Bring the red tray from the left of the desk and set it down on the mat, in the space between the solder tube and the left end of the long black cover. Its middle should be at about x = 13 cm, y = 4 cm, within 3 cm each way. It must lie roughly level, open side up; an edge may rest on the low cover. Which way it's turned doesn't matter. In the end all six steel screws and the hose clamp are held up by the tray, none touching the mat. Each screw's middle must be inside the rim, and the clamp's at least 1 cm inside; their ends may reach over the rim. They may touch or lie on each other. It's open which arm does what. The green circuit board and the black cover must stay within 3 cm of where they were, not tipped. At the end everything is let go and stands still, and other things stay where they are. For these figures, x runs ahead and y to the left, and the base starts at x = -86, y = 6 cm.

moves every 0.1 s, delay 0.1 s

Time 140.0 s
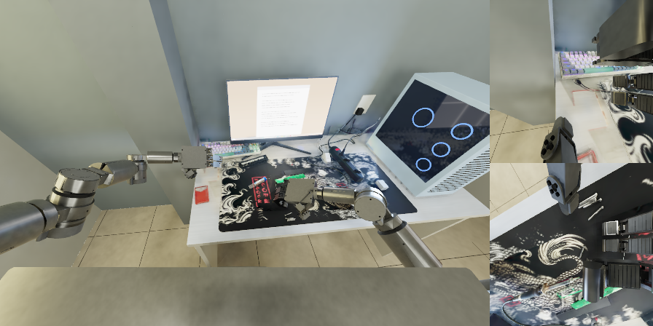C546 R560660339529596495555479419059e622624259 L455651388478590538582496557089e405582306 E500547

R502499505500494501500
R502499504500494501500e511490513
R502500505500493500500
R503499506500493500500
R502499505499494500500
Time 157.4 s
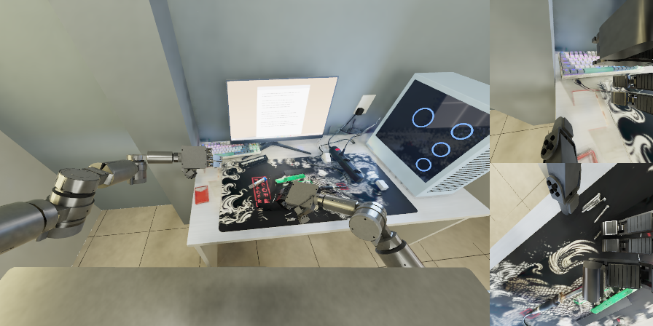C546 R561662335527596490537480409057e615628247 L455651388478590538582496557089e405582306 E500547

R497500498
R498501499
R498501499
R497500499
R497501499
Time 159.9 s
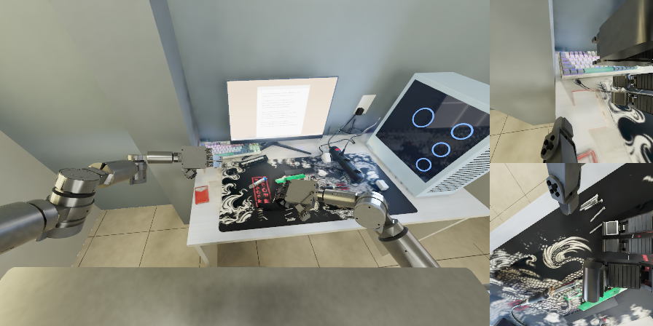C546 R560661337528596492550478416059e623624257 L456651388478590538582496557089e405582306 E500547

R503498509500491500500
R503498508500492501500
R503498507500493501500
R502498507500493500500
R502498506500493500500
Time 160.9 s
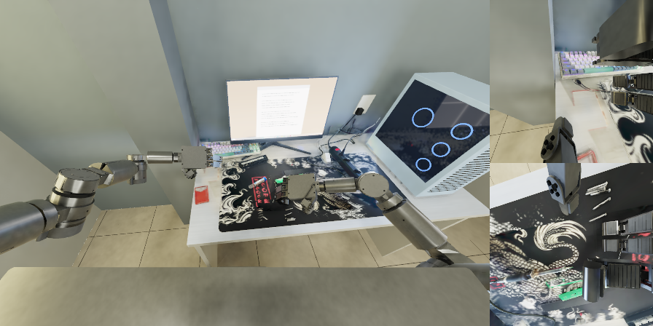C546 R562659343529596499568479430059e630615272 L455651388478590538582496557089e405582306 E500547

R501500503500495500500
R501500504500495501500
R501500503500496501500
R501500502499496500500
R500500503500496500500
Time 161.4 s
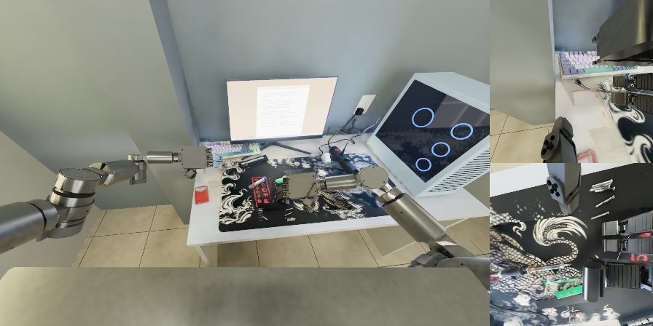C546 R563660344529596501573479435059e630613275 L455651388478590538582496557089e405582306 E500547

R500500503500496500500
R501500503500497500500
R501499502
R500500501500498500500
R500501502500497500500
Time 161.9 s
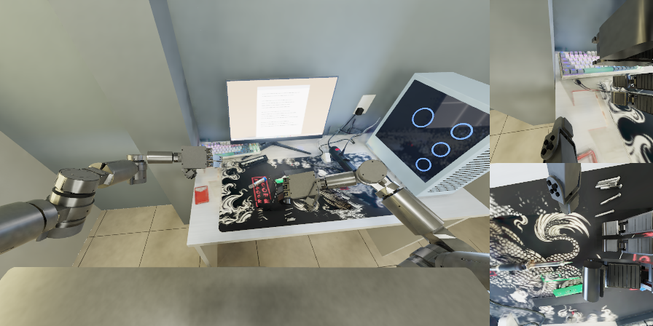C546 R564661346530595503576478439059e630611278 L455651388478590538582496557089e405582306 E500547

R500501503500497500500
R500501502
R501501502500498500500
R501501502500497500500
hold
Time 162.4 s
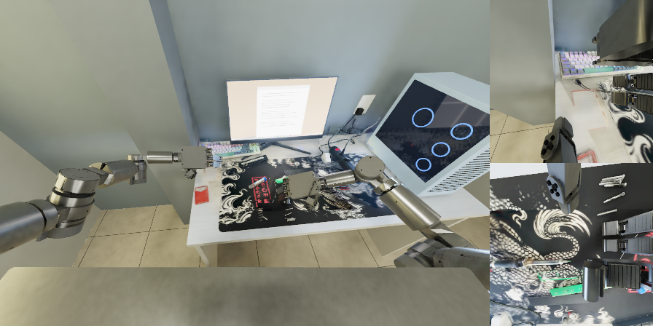C546 R565662346530595504580478444059e629610280 L455651388478590538582496557089e405582306 E500547

hold
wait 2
R500501500
R500502500
R500502500
R500502500
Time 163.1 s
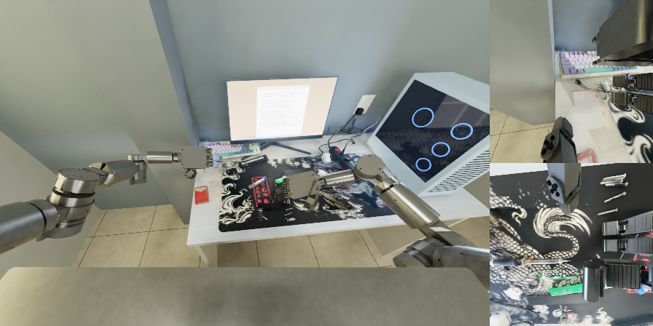C546 R565662347530595504580478444059e629609281 L455651388478590538582496557089e405582306 E500547

R500503500
R500503500
R500502500
R500502500
R500500500
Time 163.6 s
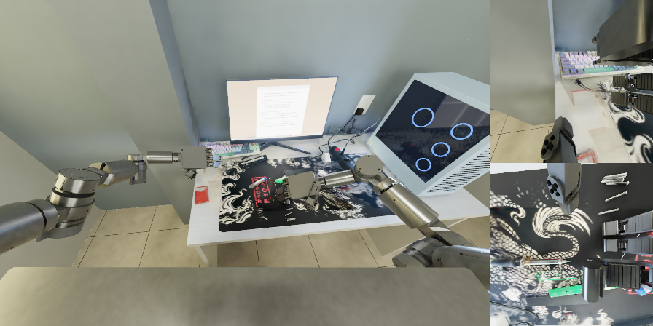C546 R565662347530595504580478444059e629609281 L455651388478590538582496557089e405582306 E500547

R500500500
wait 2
R501502495500501500500
R503504489500503500500
R504505486
R503504487500502500500
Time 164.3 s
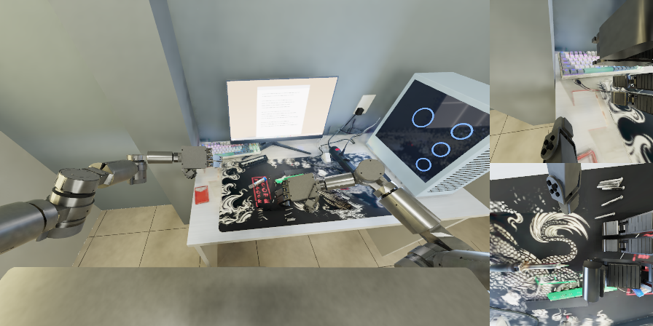C546 R564663344528596504579480442059e630612277 L455651388478590538582496557089e405582306 E500547

R502502493
R502502492
R501501490
R502503491
R502503492
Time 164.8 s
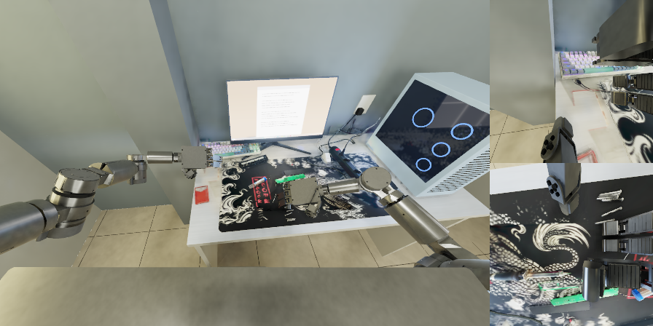C546 R565663340528596505578481441059e632614272 L455651388478590538582496557089e405582306 E500547

R501502492
R501502492
R501501493
R501501493
R501502493
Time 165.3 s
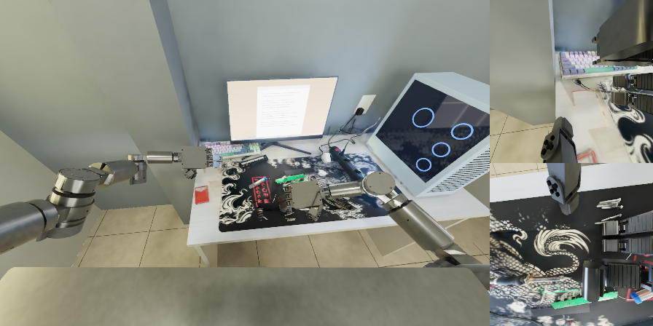C546 R565663337528596505578481441059e633615270 L455651388478590538582496557089e405582306 E500547

R500501494
R500501495
R501502495
R501501495
R501501496
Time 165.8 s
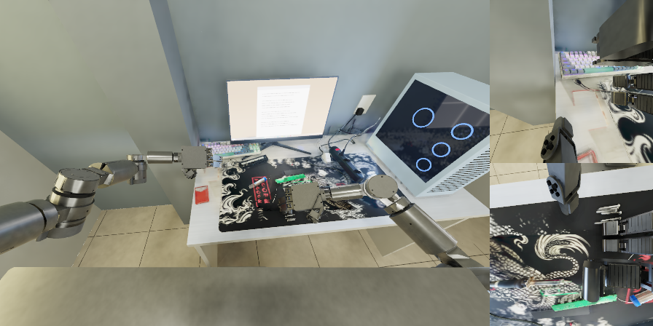C546 R565663334528596505578481441058e634616268 L455651388478590538582496557089e405582306 E500547

R501501497
R500501496
R500501496
R500501497
R500502497
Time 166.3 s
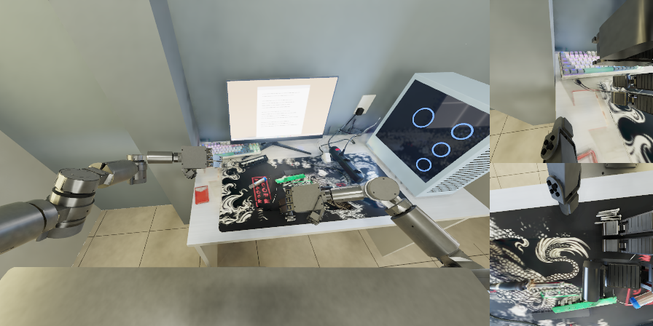C546 R565663333528596505578481441058e634616266 L455651388478590538582496557089e405582306 E500547

R501501496
R501501496
R500501496
R500501497500499500500
R501502497
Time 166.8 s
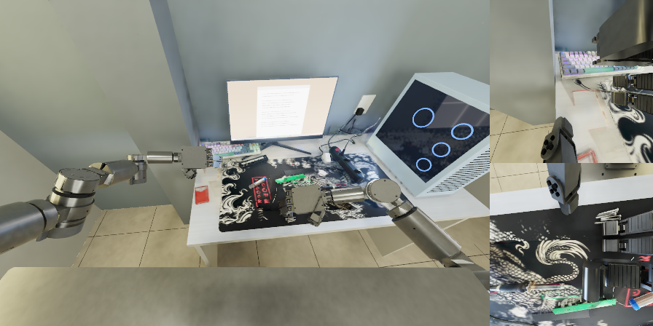C546 R565663332528596506578481441058e635617265 L455651388478590538582496557089e405582306 E500547

R501501497
R500501497
R500502498
hold
hold
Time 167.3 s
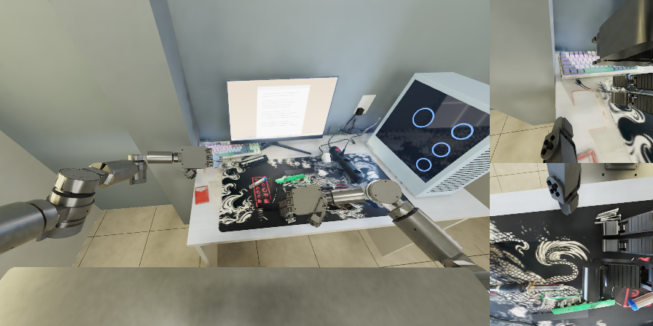C546 R565663331527596506579481441058e635617265 L455651388478590538582496557089e404581306 E500547

R500500500
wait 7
R501499500 L498498494500499501500
R501498501 L497496489499497502500
R500496500 L495493487499496503500
R500496501 L488496484497494503500e456459504
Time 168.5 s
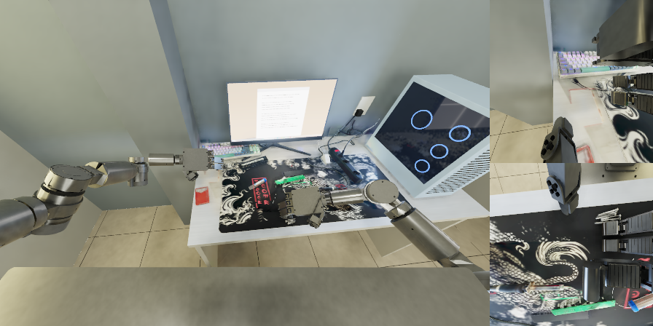C546 R556666332528596504578480440058e624617265 L448652388478590538583497556089e389579310 E500547

R500497501 L491496488498496502500e478475501
R501498501 L495495491499497502493
R501497501 L496495488499497502494
R500497501 L495494488499496502500
R500497501 L495495488499497502500
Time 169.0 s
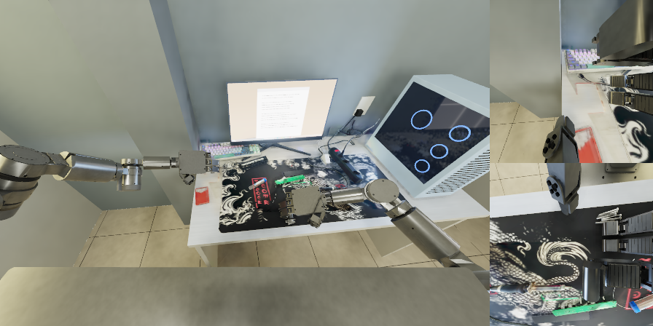C546 R556665332528596503577479440058e624617265 L445650381472590534579502561080e374565311 E500547

R500497502 L495495488499497502500
R500497502 L495495488499497503500
R500497501 L495495487499496503500e480495493
R500498501 L497496491499497501500e483500494
L496496491498497501496
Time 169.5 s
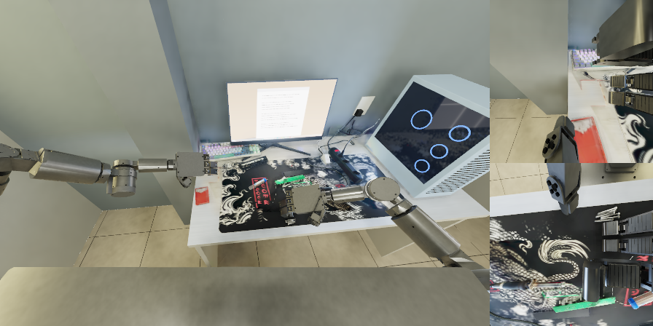C546 R556664333528596503577479440058e624617266 L443647375466588532576505565081e365560309 E500547

L496496488499497502500
L496495487499497502500
L495496487498497502500
L496496487498497502500
L496495487499496502500
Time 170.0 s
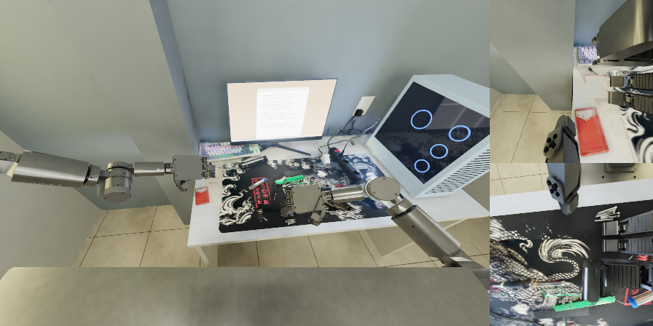C546 R556663333528596503577479440058e624617266 L441646369461588528572510569078e359558306 E500547

L496495486498496502500
L497497488497497501500
L497497489498497501500
L497495488499497502500
L496495487498496502500
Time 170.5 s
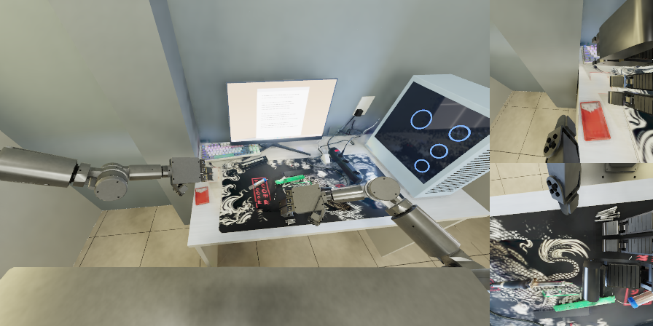C546 R556663333528596503577479440058e624617266 L439644363456586525568514572078e356554305 E500547

L497494488499496502500
L497494488499497502500e500488499
L497494487499497501500e493496496
L496496486498496501500
L497497489498497501500
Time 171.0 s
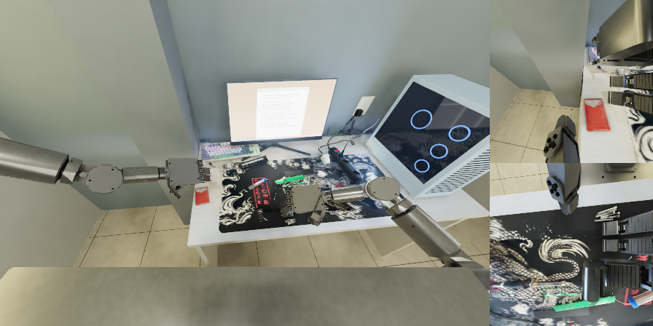C546 R556663333528596503577479440058e624617266 L437641356451585521562517576078e357546304 E500547

L497498489498496502492
L496499487498495503491
L497500484497494502500
L497500485497495503500
L497500487497495503500
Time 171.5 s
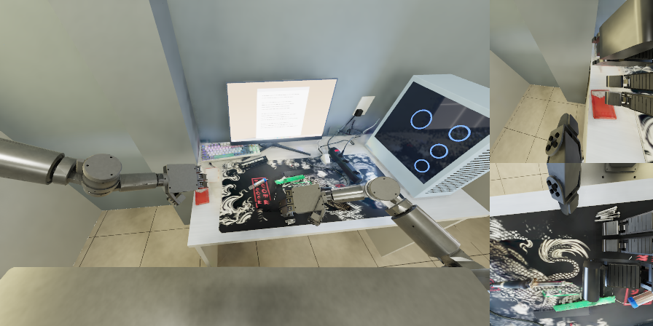C546 R556663333528596503577479440058e624617266 L435641349445582515556523580067e357546304 E500547

L499505492498497501500
L501509497
L501510499
L500509499
L500508499
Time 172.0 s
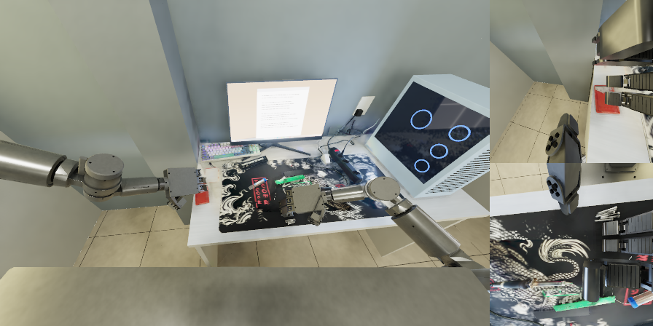C546 R556663333528596503577479440058e624617266 L435643346444582512554525580067e357548304 E500547

L500507499
L500505499
L501505500e504501502
L501505501e505501503
L501504502
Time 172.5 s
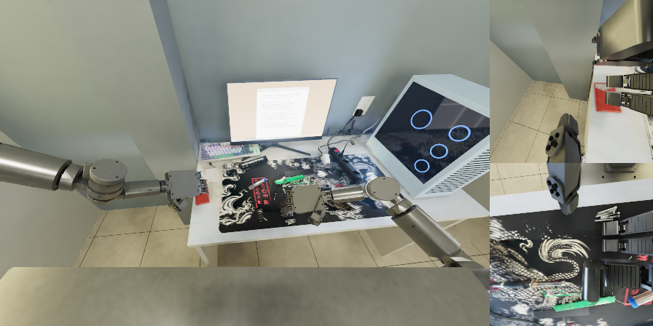C546 R556663333528596503577479440058e624617266 L435647346444582512554525580067e357551305 E500547

L500504502
L500503501
L501503500
L501503501
L500502501
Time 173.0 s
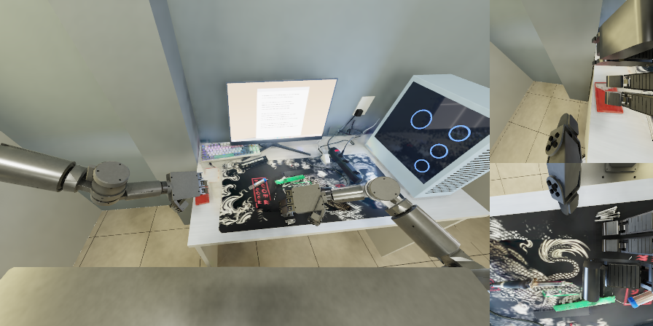C546 R556663333528596503577479440058e624617266 L435648347444582512554525581067e358552305 E500547

L500502501
L501502501
L501502501
L500502500
L500502500
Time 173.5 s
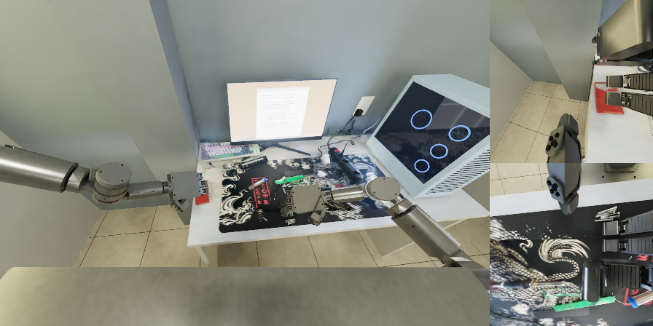C546 R556663333528596503577479440058e624617266 L435649348444582512554525581067e358553306 E500547

L500502501
L500502501
L501502501
L501502501
L500502500
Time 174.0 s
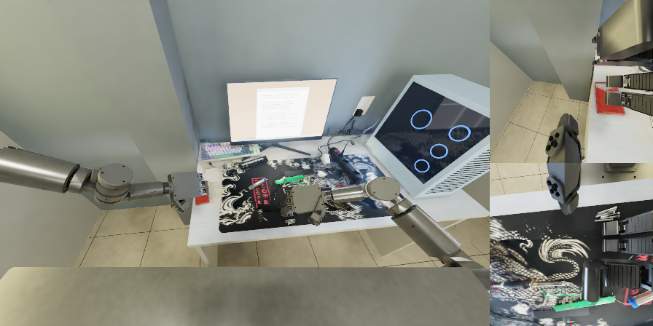C546 R556663333528596503577479440058e624617266 L435650348444582512553524581067e359554306 E500547

hold
hold
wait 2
L501503502
L502507503
L502508503
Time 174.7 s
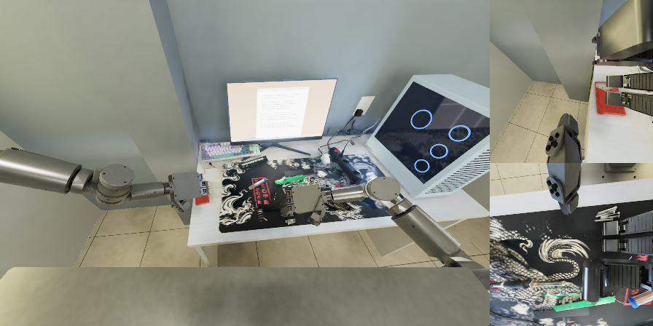C546 R556663333528596503577479440058e624617266 L436652349444582512553524581067e359556306 E500547

L502508503
L502507503500499500500
L502506502
L502505502
L501505502
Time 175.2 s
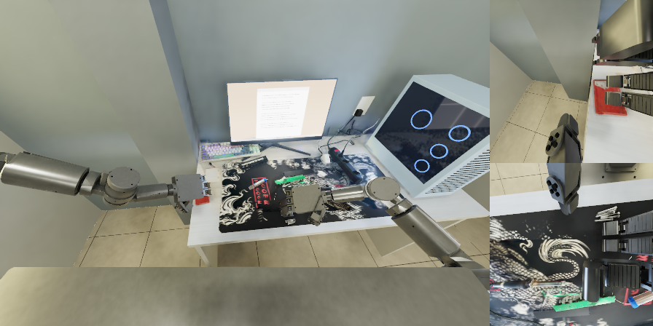C546 R556663333528596503577479440058e624617266 L437656350444582512553525581067e360559307 E500547

L501504501
L501503501
L501503501
L500503501
L500503500
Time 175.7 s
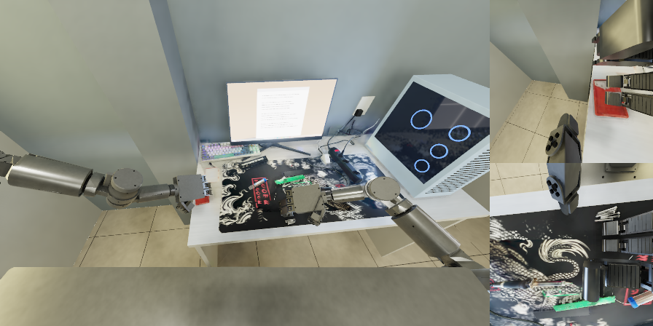C546 R556663333528596503577479440059e624617266 L437657351444582512553524581067e361561307 E500547

L500503500e504499502
L500503500e505498502
L500502501
L500502501
L500502501
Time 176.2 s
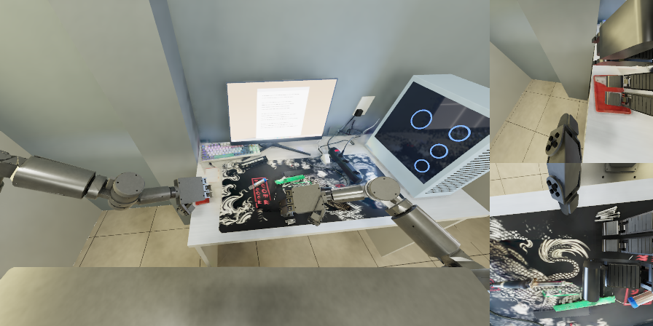C546 R556663333528596503577479440059e624617266 L437660350444582511553525581067e362562307 E500547

L501502500
L501502500
L500502500
L500502501
L500502501
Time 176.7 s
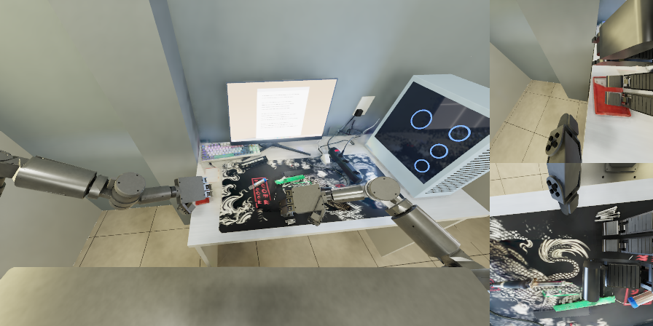C546 R556663333528596503577479440059e624617266 L437660351444582512553525581067e363562307 E500547

L500502500
L500502500
hold
hold
hold
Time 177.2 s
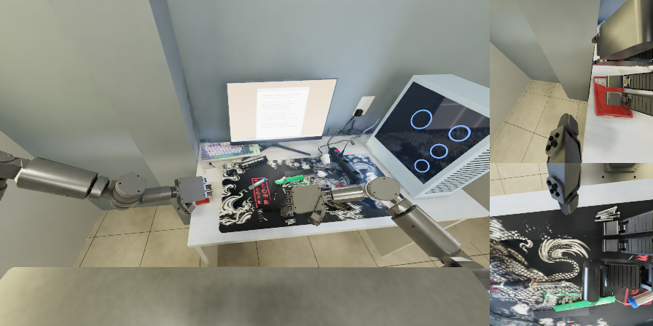C546 R556663333528596503577479440059e624617266 L437661351444582512553525581067e363563307 E500547

hold
L500501500
L500502500
hold
L500501500
L500502500
hold
L501502500
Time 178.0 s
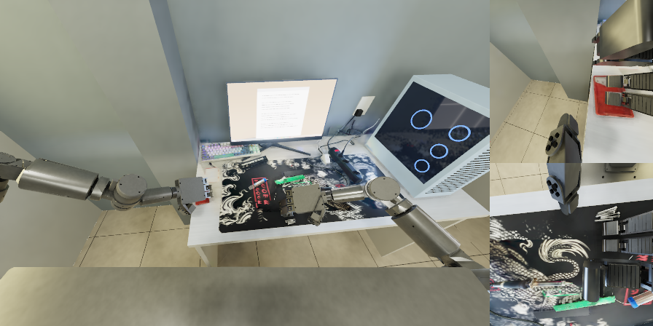C546 R556663333528596503577479440059e624617266 L437662351444582512553525581067e363564307 E500547

L500502500
Le504497502
L500501500e505497502
L500502501
hold
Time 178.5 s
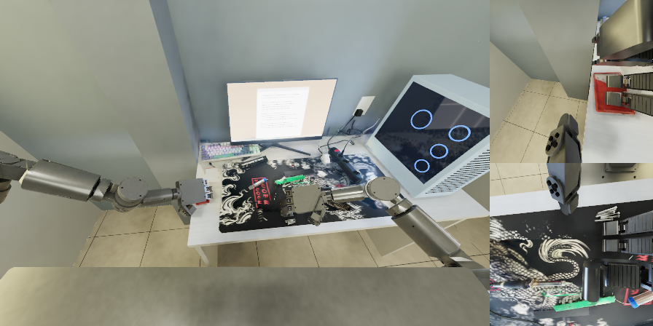C546 R556663333528596503577479440059e624617266 L438664351444582511553525581067e364564308 E500547

L500501500
L500502500
hold
L500501500
L500502500
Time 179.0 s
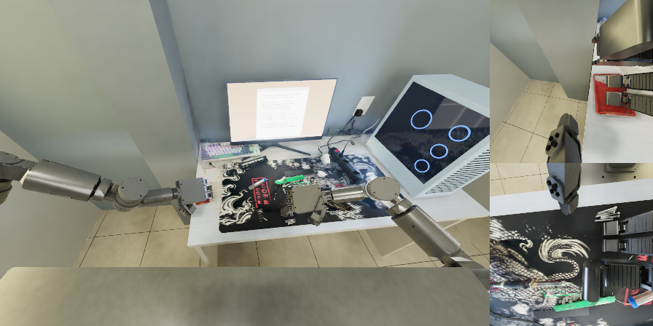C546 R556663333528596503577479440059e624617266 L438664352444582512553524581067e364564308 E500547

hold
hold
hold
L500499500
L500498500
hold
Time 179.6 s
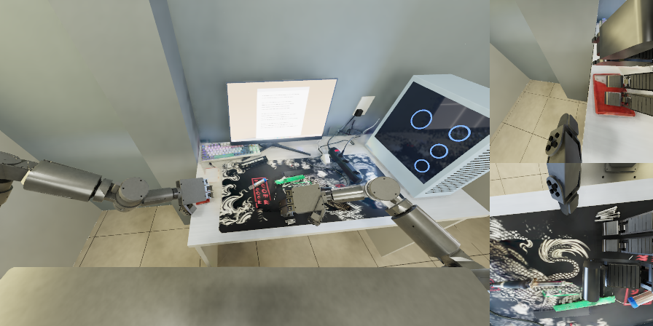C546 R556663333528596503577479440059e624617266 L438664352444582512553524581067e364565308 E500547

hold
hold
L501499495
L502498489
L504499487
L506499487
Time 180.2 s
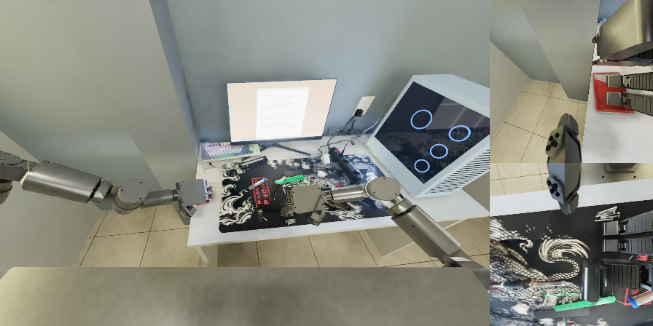C546 R556663333528596503577479440059e624617266 L438664349444582512552524582067e364565308 E500547

L506499487
L506500487
L504500490
L504500489
L505500487
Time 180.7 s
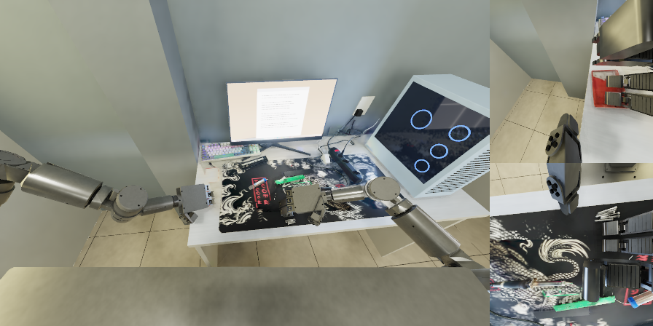C546 R556663333528596503577479440059e624617266 L440664343444582512553524582067e366565308 E500547

L505499487
L505499487
L505500487
L505500487
L504500487e498510498
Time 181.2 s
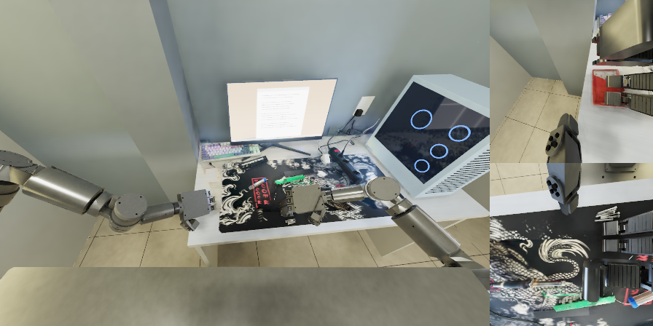C546 R556663333528596503577479440059e624617266 L443663336444582512553524582067e367566308 E500547

L503500486e497511497
L503500485
L503500487
L502500487
L502500486
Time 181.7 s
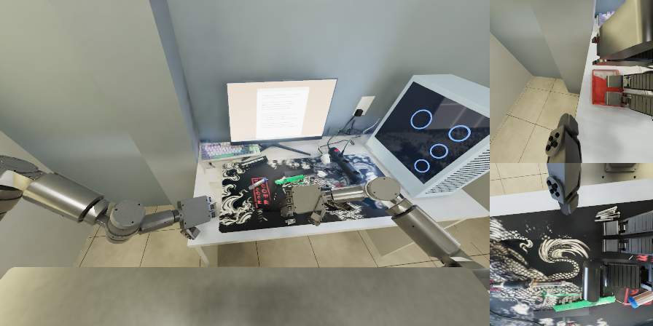C546 R556663333528596503577479440059e624617266 L444664329444582512553524582067e367571308 E500547

L502500486
L502500485
L502500486
L501500486
L501500486
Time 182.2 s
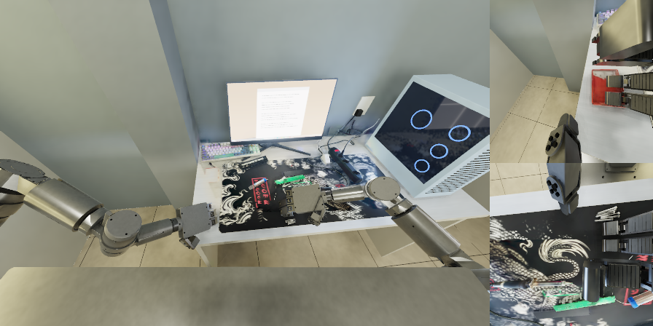C546 R556663333528596503577479440059e624617266 L445664321443582512553524582067e368574307 E500547

L502500486
L502500485
L502500486
L501500486
L501500486
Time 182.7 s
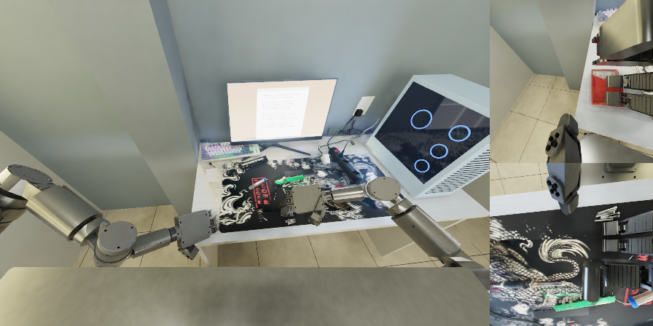C546 R556663333528596503577479440059e624617266 L446664315443582513553524582067e369577307 E500547

L502500486
L502498491
L502496496
L502490501
L503485504
